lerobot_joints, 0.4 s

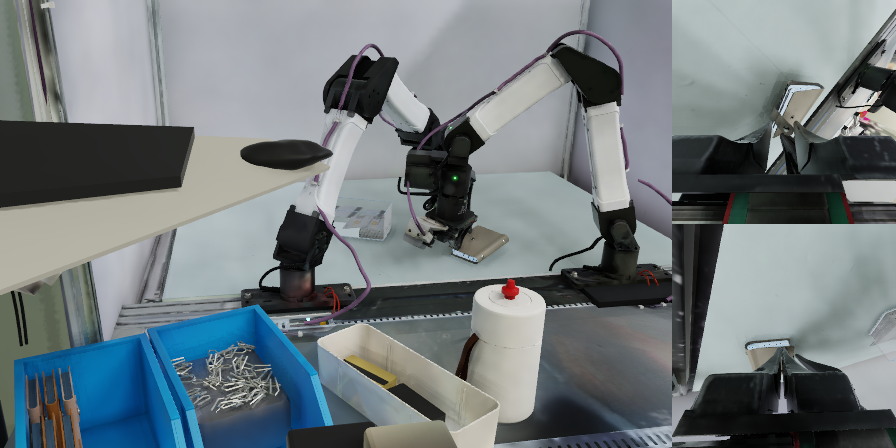R joints 71 104 64 -47 11 -57, 155 -36 32, 19 -1 -98, 77 62 15, 0. L joints -47 122 86 -39 34 -13, 211 -68 44, -26 -55 -80, -54 -61 59, 32. Camera -1033 393 534, 93 -14 -35, -15 -99 0
{"right_j1.pos": 71.5, "right_j2.pos": 104.3, "right_j3.pos": 64.3, "right_j4.pos": -47.1, "right_j5.pos": 10.7, "right_j6.pos": -57.3, "right_grip.pos": 0, "left_j1.pos": -46.8, "left_j2.pos": 121.9, "left_j3.pos": 86.2, "left_j4.pos": -39.2, "left_j5.pos": 33.8, "left_j6.pos": -13.2, "left_grip.pos": 38}

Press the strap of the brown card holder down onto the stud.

{"right_j1.pos": 71.1, "right_j2.pos": 105.2, "right_j3.pos": 62.8, "right_j4.pos": -46.3, "right_j5.pos": 9.7, "right_j6.pos": -57.2, "right_grip.pos": 0, "left_j1.pos": -46.7, "left_j2.pos": 122.3, "left_j3.pos": 87.1, "left_j4.pos": -40.6, "left_j5.pos": 35.4, "left_j6.pos": -13.0, "left_grip.pos": 36}
